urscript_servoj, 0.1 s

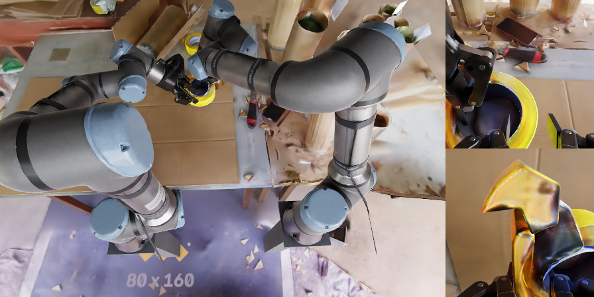R joints -52 -114 -93 -52 107 126, 563 64 150, -2 34 -94, -100 -7 0, 36. L joints -81 -91 -122 -61 51 97, 462 74 164, 5 -64 -77, -100 -7 0, 48. Camera -159 -20 928, 45 -1 -89, -4 -100 -1
servoj([-0.9073, -1.9866, -1.6207, -0.9025, 1.8604, 2.1932]) # right
rq_move(149) # right
servoj([-1.4053, -1.5861, -2.1378, -1.0635, 0.8827, 1.6882]) # left
rq_move(115) # left

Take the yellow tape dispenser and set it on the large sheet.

rq_move(255) # right
servoj([-1.4191, -1.6034, -2.1485, -1.0269, 0.8803, 1.6705]) # left
